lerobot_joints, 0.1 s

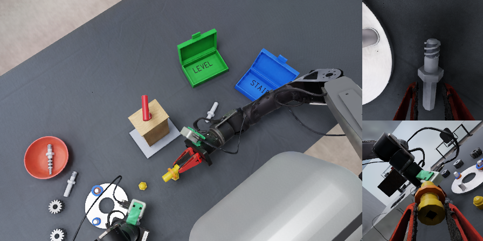R joints -6 142 -72 -78 25 75, 291 10 127, 1 99 11, 71 7 -70, 25. L joints -5 128 -40 41 86 -31, 246 229 26, 5 -6 -100, -85 -52 -1, 28. Camera 222 61 919, 21 -17 -96, -63 -77 0
{"right_j1.pos": -6.5, "right_j2.pos": 141.8, "right_j3.pos": -72.3, "right_j4.pos": -78.1, "right_j5.pos": 24.8, "right_j6.pos": 74.9, "right_grip.pos": 25, "left_j1.pos": -4.6, "left_j2.pos": 128.1, "left_j3.pos": -39.5, "left_j4.pos": 41.4, "left_j5.pos": 85.6, "left_j6.pos": -31.1, "left_grip.pos": 28}

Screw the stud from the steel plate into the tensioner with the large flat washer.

{"right_j1.pos": -6.3, "right_j2.pos": 141.8, "right_j3.pos": -71.9, "right_j4.pos": -77.9, "right_j5.pos": 24.3, "right_j6.pos": 74.5, "right_grip.pos": 6, "left_j1.pos": -2.9, "left_j2.pos": 128.8, "left_j3.pos": -41.2, "left_j4.pos": 42.9, "left_j5.pos": 85.0, "left_j6.pos": -30.6, "left_grip.pos": 26}
